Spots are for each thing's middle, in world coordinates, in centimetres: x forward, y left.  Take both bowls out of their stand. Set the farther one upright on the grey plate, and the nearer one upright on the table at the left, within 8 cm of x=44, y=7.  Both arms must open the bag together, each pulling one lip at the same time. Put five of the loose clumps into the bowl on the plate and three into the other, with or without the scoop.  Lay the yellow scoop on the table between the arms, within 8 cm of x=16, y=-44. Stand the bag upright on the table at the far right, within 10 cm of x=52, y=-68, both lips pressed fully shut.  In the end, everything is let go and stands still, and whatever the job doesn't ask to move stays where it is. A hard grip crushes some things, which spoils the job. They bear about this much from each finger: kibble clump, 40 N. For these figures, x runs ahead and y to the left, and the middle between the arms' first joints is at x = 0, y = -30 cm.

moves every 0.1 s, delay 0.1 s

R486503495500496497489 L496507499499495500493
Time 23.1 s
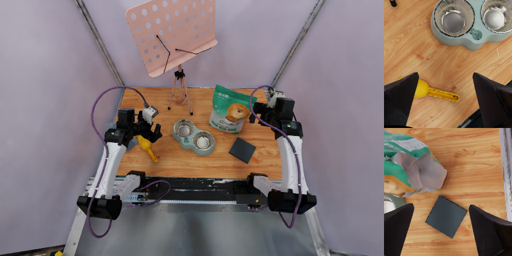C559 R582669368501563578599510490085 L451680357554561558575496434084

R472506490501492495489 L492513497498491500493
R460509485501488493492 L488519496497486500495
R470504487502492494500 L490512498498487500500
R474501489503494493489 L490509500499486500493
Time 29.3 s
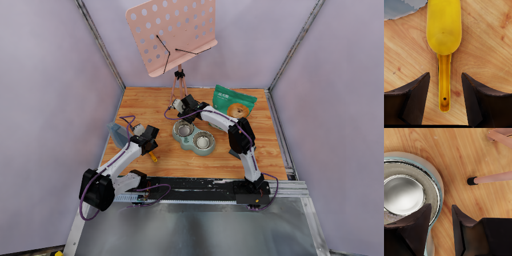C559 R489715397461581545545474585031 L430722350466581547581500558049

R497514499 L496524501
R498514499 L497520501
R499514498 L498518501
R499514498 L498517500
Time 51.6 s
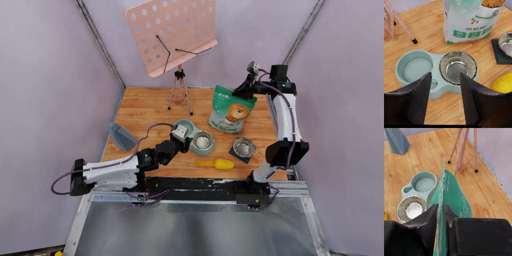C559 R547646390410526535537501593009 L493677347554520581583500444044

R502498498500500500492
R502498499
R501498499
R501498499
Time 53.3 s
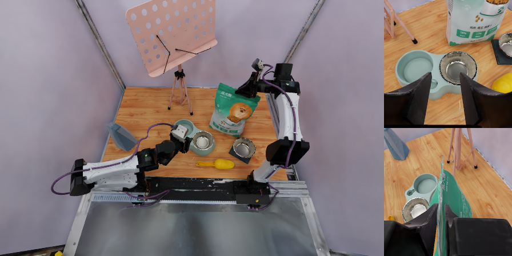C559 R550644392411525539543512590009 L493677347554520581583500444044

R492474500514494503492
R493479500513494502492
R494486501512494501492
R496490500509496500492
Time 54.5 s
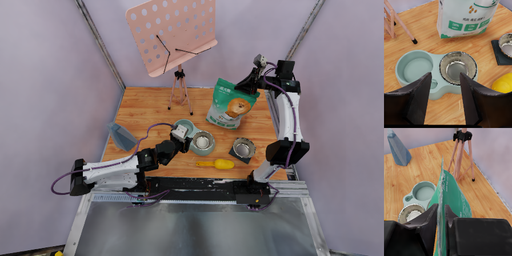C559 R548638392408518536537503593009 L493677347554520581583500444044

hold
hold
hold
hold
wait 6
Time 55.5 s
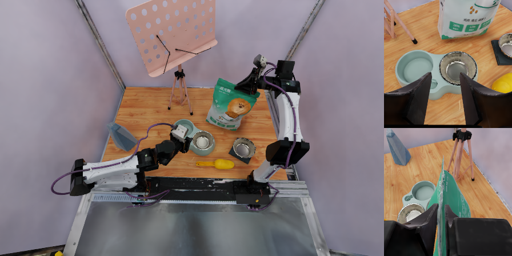C559 R548638392409518537538502593009 L493677347554520581583500444044

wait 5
R501500502
R501500503
R502500505
R504500508500501499492
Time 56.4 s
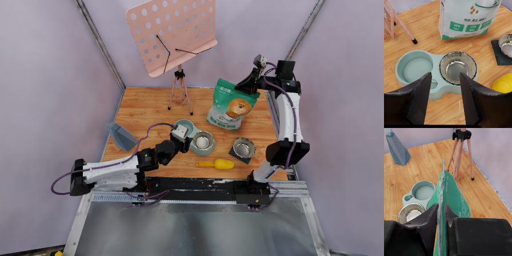C559 R549638392409518537538502592009 L493677347554520581583500444044

R505500513500502499492
R507503518499503498492
R510508524498504498492
R512513530496505498492
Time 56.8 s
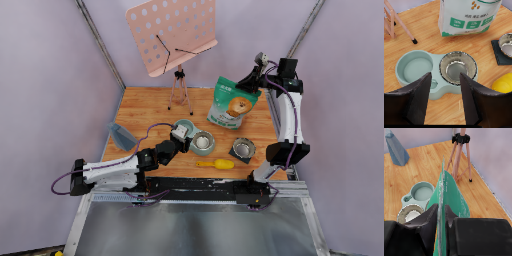C559 R549634391409518538539499592009 L493677347554520581583500444044

R513518534495505498492
R514520536494506497492
R514519535494506497492
R515518533495506497492
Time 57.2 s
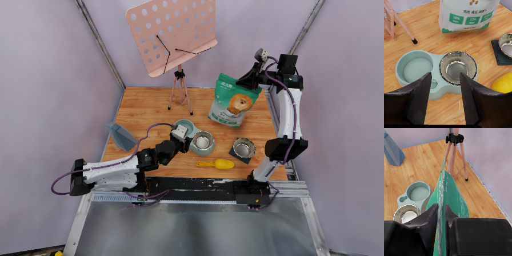C559 R550634396411520540541500591009 L493677347554520581583500444044

R515516530496506497492
R515517529495505498492
R514517527495505498492
R514518526495505498492
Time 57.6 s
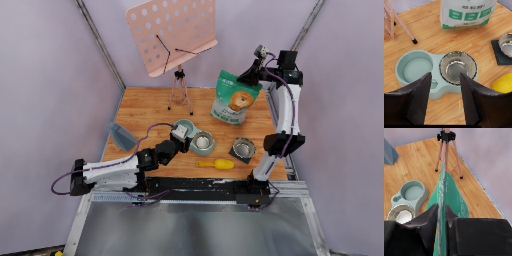C559 R551633401412522543544499590009 L493677347554520581583500444044

R513519523495505499492
R513518521495504499492
R512520518495504499492
R511523517496503500492
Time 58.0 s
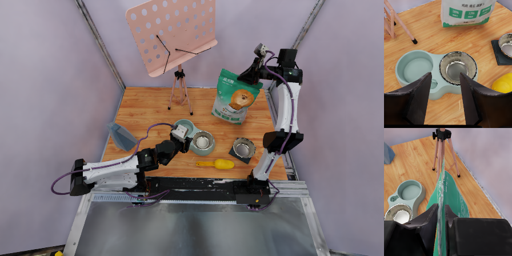C559 R552634404413524544545499589009 L493677347554520581583500444044

R510529516496503500492
R510533516496503500492
R509532512498503499492
R508524506
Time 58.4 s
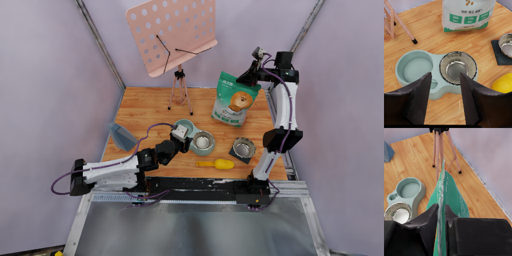C559 R553642407414526543546504589009 L493677347554520581583500444044

R506514500503502499492
R504512498503502499492
R503512499
R503513499
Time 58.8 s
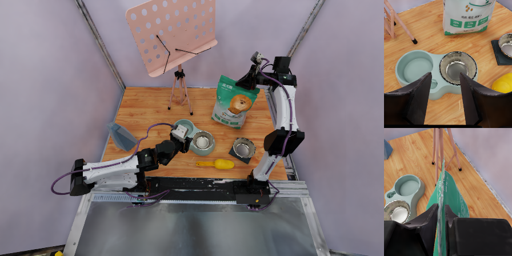C559 R553645405414526544546502589009 L493677347554520581583500444044

R504512502
R505511504499503500492
R505511505498503500540
R505511505498503500540
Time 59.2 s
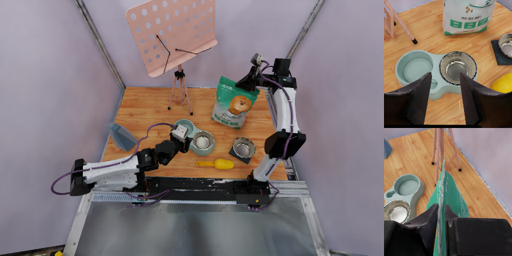C559 R553645404414525544545500589011 L493677347554520581583500444044

R506513505496503500534
R508532509487505500500
R509549515480506501500
R508552516479505501500
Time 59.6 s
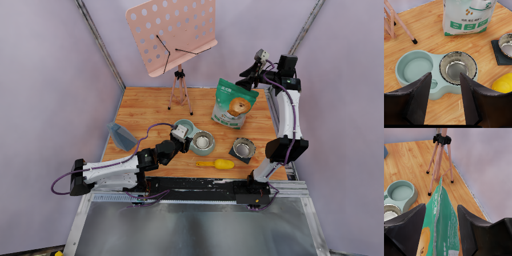C559 R552635401413518545543485589048 L493677347554520581583500444044

R507547514480505501500
R506518509486507502500
R504486501493508504500
R503465497500508504500
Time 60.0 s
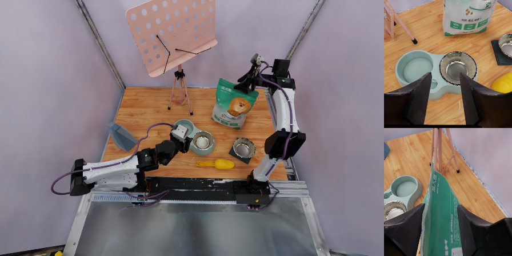C559 R553647406414524545547501588048 L493677347554520581583500444044

R509454491503513503500
R516445486507519501500
R526444475508524498495
R533447467508527496495
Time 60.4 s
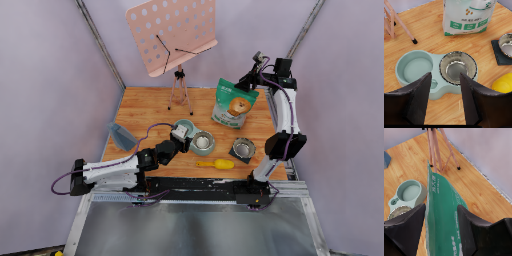C559 R555643405419525553557510582048 L493677347554520581583500444044

R525461471506521496500
R521475475503519497500 L508494511503505498500
R520487477499518498500 L517488522505510496500
R522495478496518498500 L522484528507513494500
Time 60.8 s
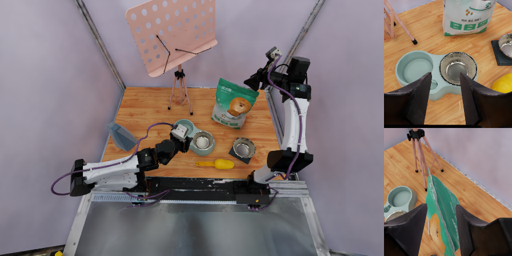C559 R563631397433524570573503568044 L493677349555520581583500444044

R523491474497519498493 L530480528509517493500
R520487471499520497493 L536474525511521491500
R516488471499519497495 L535470523512522490500
R514490474499520497500 L535467524512522490500
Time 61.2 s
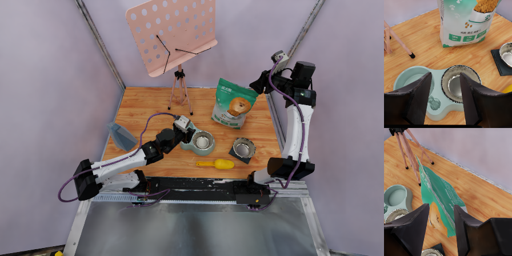C559 R569632391447530579584505554037 L498675360562515577578500437044

R513493477499520497500 L536465523513523489500
R511497481498519497500 L535465521513522489500
R508498483498519497494 L535467521513523489500
R505498485499520497494 L534468521514523490500
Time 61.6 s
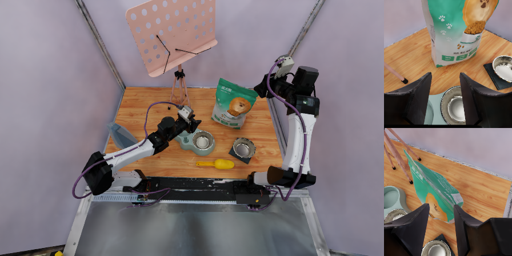C559 R573632386464534587593505537036 L506670371575504567567499425044

R504498487500519497495 L531467520513522490500
R504498489500521497500 L531467520514521490500
R505497491500522497500 L530468520514522490500
R504497493501521498500 L528470518513521490500
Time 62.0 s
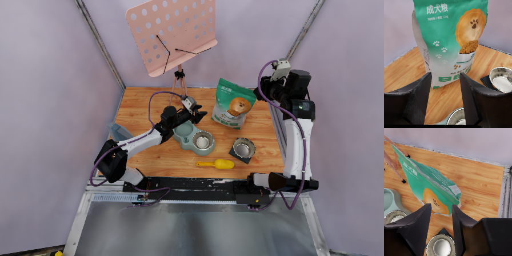C559 R572634383478540589597503522031 L514664381585492553553501415044

R504497495500522498500 L527472520512521491500
R505495497501523498500 L526474518511520491500
R504492498501522498500 L526474516510519491500
R507490500503518498500 L518482508507515493500
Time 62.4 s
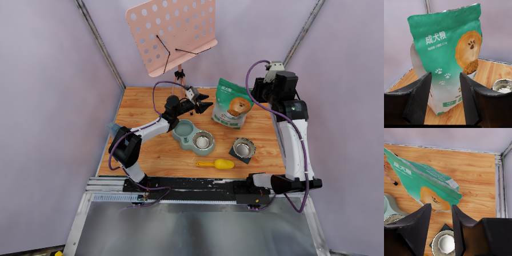C559 R570637382494544590600501506031 L523657390591480537539507408044

R503488506503514499500 L510490498503510496500
R498485509505510499500 L504494493501506498500
R492482510505507500500 L502495493501504499500
R491482510506506500500 L501496496
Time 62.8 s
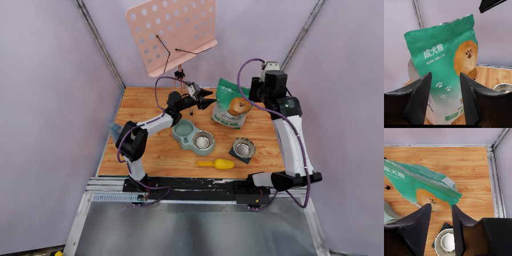C559 R569640384505547588600499494031 L526654392593476527530510405044

R493481508506505500500 L501496497
R495481506506505500500 L500496498
R495480505506504500500 L500498499
R495481504506504501500
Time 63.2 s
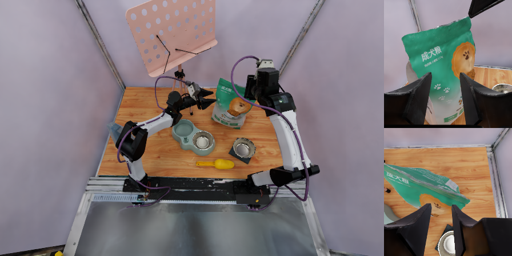C559 R566640388509547588600498491031 L526653391594475525528511405044

R494482504506503501500
R495483503506503501500
R497482502506502500500
R499481500506502500500
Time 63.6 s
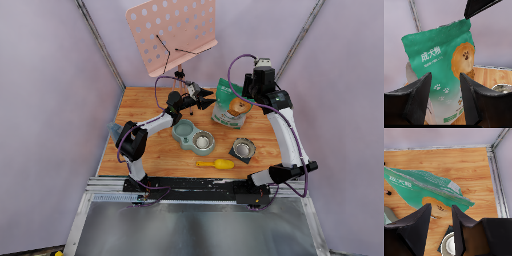C559 R564640389510547587599498490031 L526653391594475525528510405044

R500481499506502501500
R500481499506501501500
R500482499506501501500
R500484499505501501500
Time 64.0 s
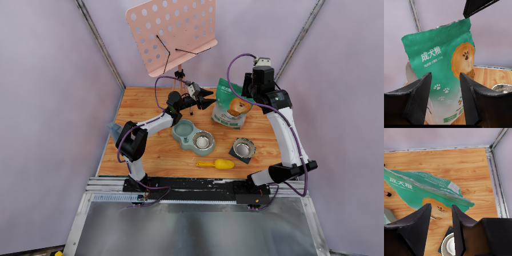C559 R564639389511546588599498488031 L526653391594475525528510405044

R500489499504500500500
R500493500
R500496500
R500496500
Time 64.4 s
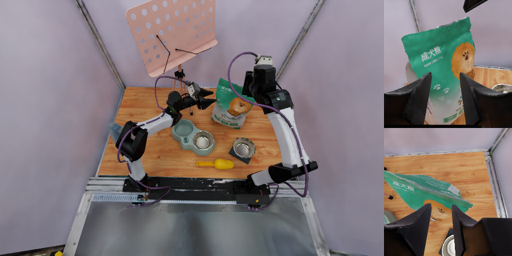C559 R564636389512544589599498488031 L526653391594475525528510405044

R500496500
R500497500
R500497500
R500498499
hold
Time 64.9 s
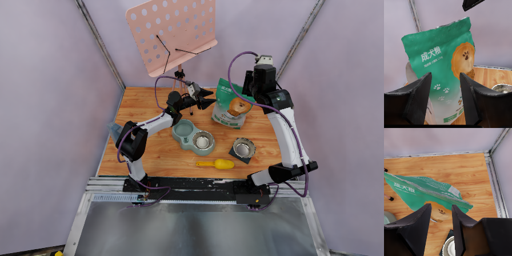C559 R564635390512543589599499488031 L526653391594475525528510405044

hold
hold
hold
hold
hold
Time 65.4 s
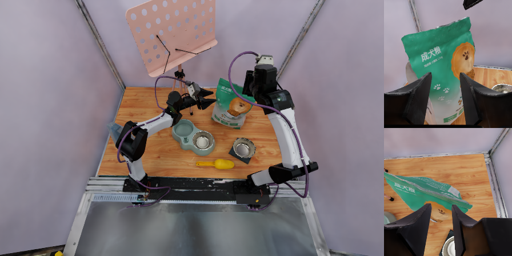C559 R564635389512542590599499488031 L526653391594475525528510405044

R500502500
hold
R510502501505495501500 L498498503500501501500
R521502501510490501500 L496497507501502502500
R529501501515486501500 L495495510501504503500
R532492503519483502500 L495493511502505504500
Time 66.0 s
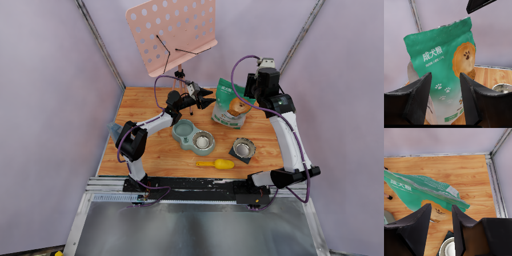C559 R569638388509540591600499491031 L525652392594475525528511405044

R524487508522479502500 L497498511501506505500
R519489512522476501500 L498506510500507507500
R517493513521474501500 L499512512499507508500
R515493511521473500500 L499513512498507508500
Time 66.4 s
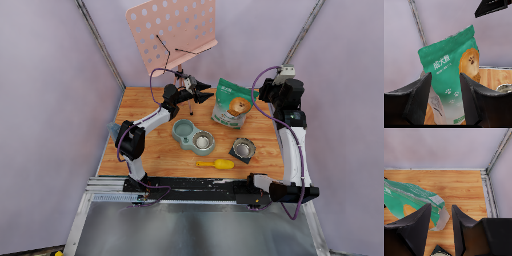C559 R583637387499523597600502500031 L522646395595475521525515404044

R505502508518476500500 L500512511499507507500
R494508504515479499500 L501512509499507507500
R487513502511483499500 L501513507499506506500
R489508501509488499500 L502514506498505505500
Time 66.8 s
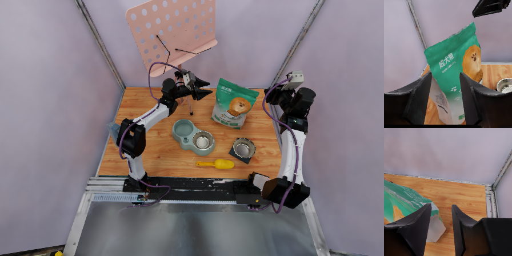C559 R588641390483510598599503516031 L521645398596479516520518404044

R493506500506492499500 L501513506498504505500
R496507499504496500500 L502512506498504505500
R498510498502497500500 L501511506498503504500
R499513498 L501512506498503504500
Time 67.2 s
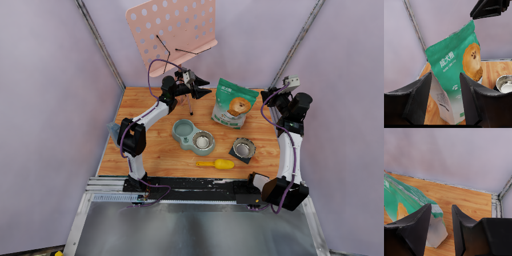C559 R586643390476504597597500524031 L520645399597481514517519403044

R499514499 L502513506498503504500
R499515500 L502513507498503504500
R499516500 L502512507498503504500
R499513500 L502513506498503503500
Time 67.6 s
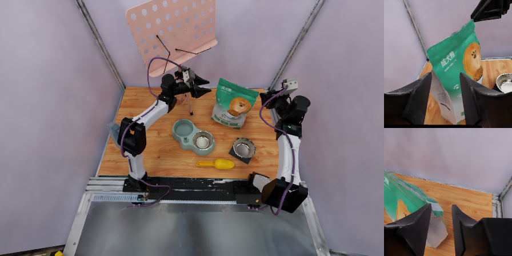C559 R585645389476503597597499524031 L520644400598482512516519403044

R499510500 L502513505498502503500
R500507500 L503513504498502503500
R500507500 L503513504498502502500
R500508500 L503512504498502502500
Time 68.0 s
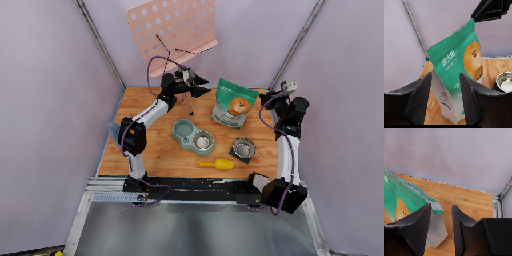C559 R585646389476502597597499524031 L520645401598483512515519403044

R499509500 L502511503
R499508500 L501507502
R500506500
R500502500 L500498500
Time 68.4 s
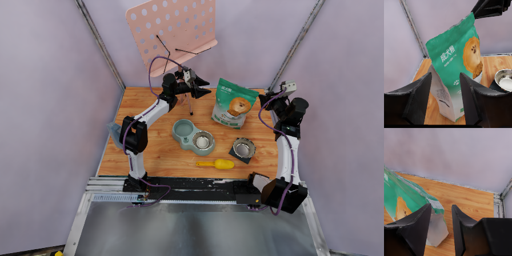C559 R585648389475503597597499525031 L521648401598485510513517402044

R501502501 L500498500
R502501501
R502501501
R502501501
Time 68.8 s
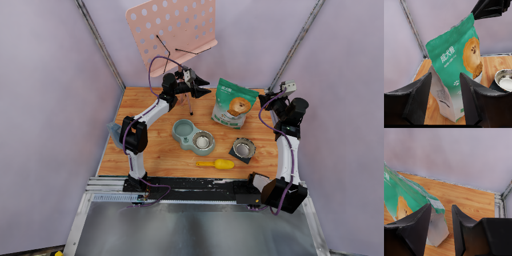C559 R585648389474503597597500526031 L521648401598485510513518402044

hold
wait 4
R499501504
R498501507
R496500510
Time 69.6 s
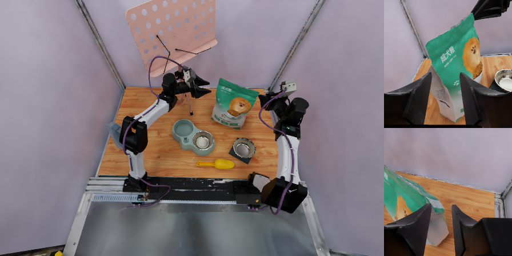C559 R585648389474504597597500526031 L521648401598485510513518402044

R495498511
R492494503
R490491495
R492489493503501499500
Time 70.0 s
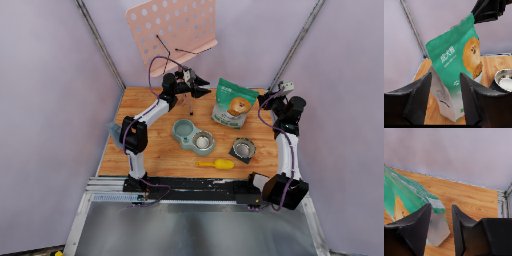C559 R584651391474506596596502526031 L521648401598485510513518402044

R491489489503501499500
R491492489
R490496489
R490499488
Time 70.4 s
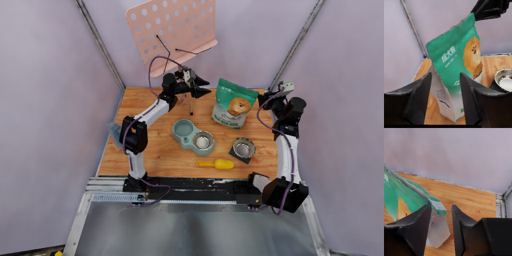C559 R583648390474503597597500526031 L521648401598485510513518402044

R490502488
R490503488
R490503489
R492504492
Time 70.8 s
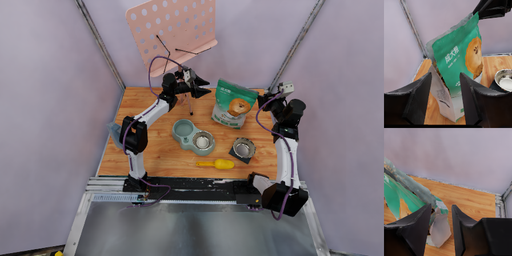C559 R581647387475502597597499525031 L521648401598485510513518402044

R493505494
R494505496
R494505496
R494504496
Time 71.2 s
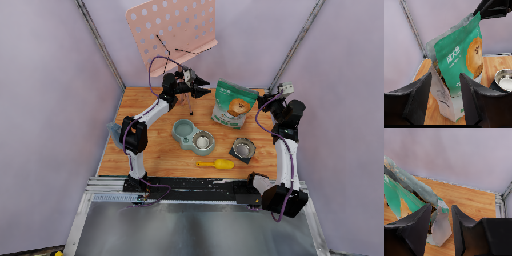C559 R581647386475502597597499525031 L521648401598485510513518402044

R494503496
R495503496
R497502497
R498502499
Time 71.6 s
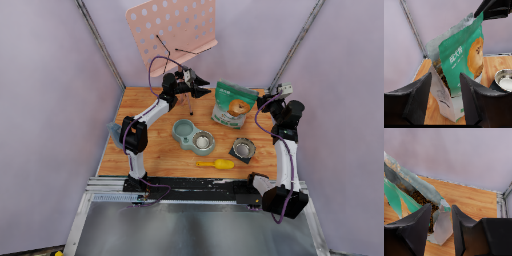C559 R580647386475503597597499525031 L521648401598485510513518402044

hold
hold
hold
hold
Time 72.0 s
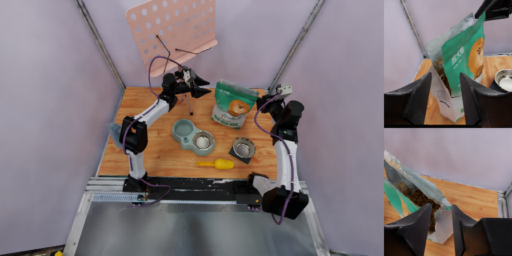C559 R580648385475504597597500525031 L521648401598485510513518402044

hold
R500499503499493501500 L505499501500501501500
R499499506499485501500 L510499502500503502500
R497498508498478502500 L514498502500504502500
R496491509499474501500 L517500501499505503500
R492481506502471501500 L517503499498506504500
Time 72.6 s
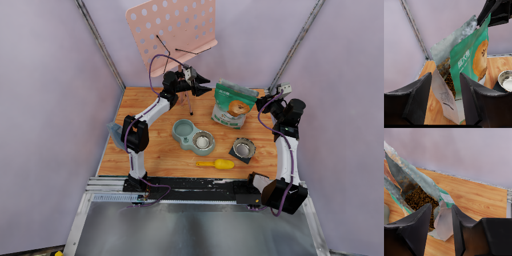C559 R580652388465509593593505535031 L522646404598484510513520403044

R490477503504470500500 L519503496498507504500
R491481502503470500500 L520504493498507504500
R492485502503470500500 L520504491498506503500
R494487499503477499500 L518505491498505503495
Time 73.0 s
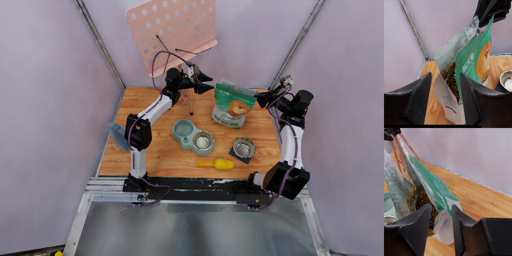C559 R578650391442507581581509557031 L525645406599486508510520403044

R496490496503485498500 L517504491498505503495
R495491496503492498500 L516503492498504502495
R495489500504495498500 L515502493498504502500
R496490504504497498500 L513503493498503502500
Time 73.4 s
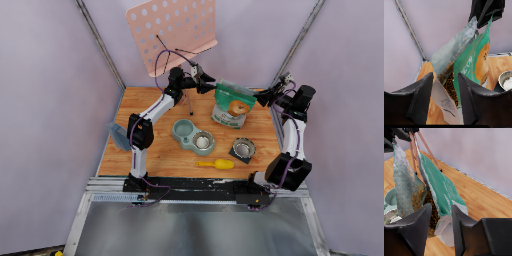C559 R576649391431507572572510568031 L528646405599487506508520402039

R496490506504498498500 L513502494498503502500
R495491508504498498500 L512502494498502501500
R495490510504499498500 L513501494
R498489510504500498500 L512502494
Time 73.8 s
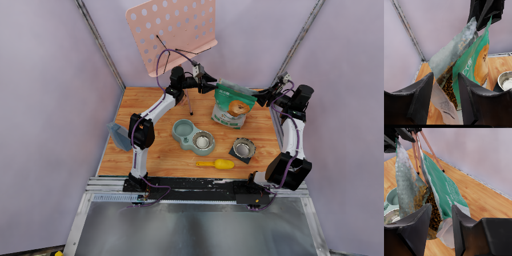C559 R574650391429507570571510570031 L530646405599488505507520402038

R501489509504501498500 L510502495499502501482
R503488507504502498500 L508501495499501501482
R504489506504502498500 L507501496499501501487
R503489504504501498500 L506500497
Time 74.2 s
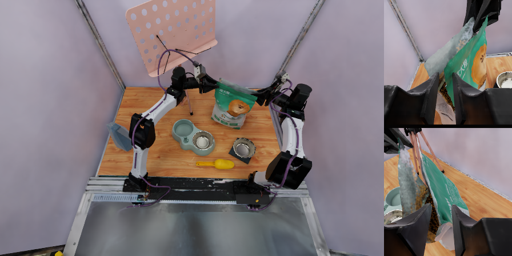C559 R574650393429507570571510570031 L531646404599488504506519402021

R503489504504501498500 L505500497
R503490504503500498500 L505500497
R503494503 L504501497
R502499502501500499476 L503501498499500501488
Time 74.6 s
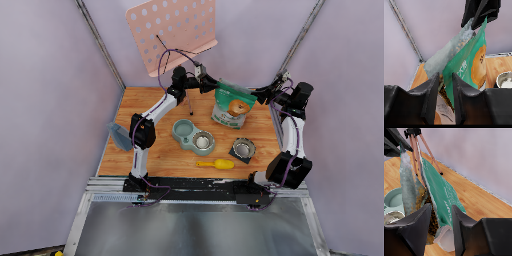C559 R574647393430506571571507570031 L532646404599488504506519402021

R501503500500500500476 L501501500499500500488
R501503500500500500484 L500501501499500500492
R501503500 L500501501500500500495
R501504500 L500500501500500500495
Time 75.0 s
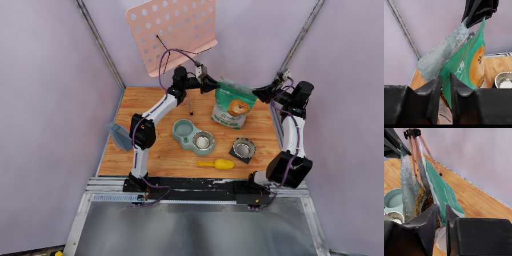C559 R574646394430506571571506570011 L533646403599489503505518402014

R501503500 L500500501500500500495
R500503500 L500500501500500500504
R500503500
R500503499
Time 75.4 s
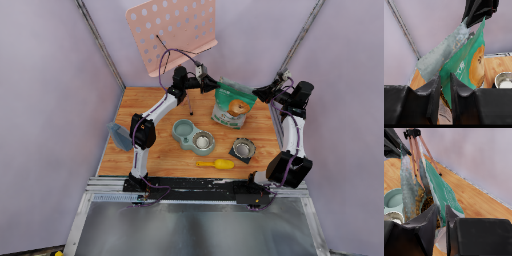C559 R574646394430506571571505570011 L533646403599489503505518402014

R500503499
R500503499
R500504499
R500503499
